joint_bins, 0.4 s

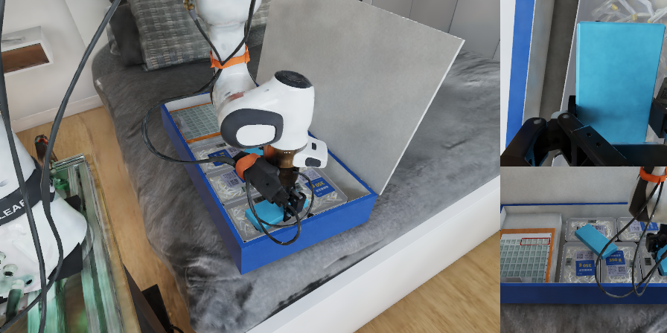R joints 4 50 1 -128 16 173 -24, 433 34 79, -13 5 -99, -22 97 8, 67. Camera 216 -453 682, 24 72 -65, 91 -40 -11

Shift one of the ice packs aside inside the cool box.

138 110 124 119 131 120 139 145
